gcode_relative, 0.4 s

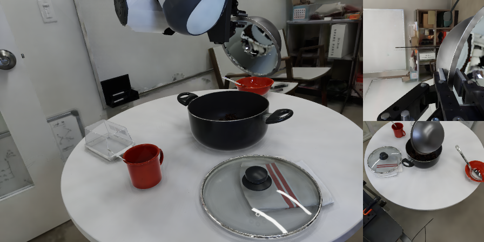R 602 -91 342, -17 -97 -19, 3 19 -98, 13. Camera 233 527 398, 65 -63 -42, -73 -68 -12

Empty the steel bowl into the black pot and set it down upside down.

G91 G1 X-75.5 Y-63.1 Z-35.9 A-0.7 B0.0 C4.9 S0.3
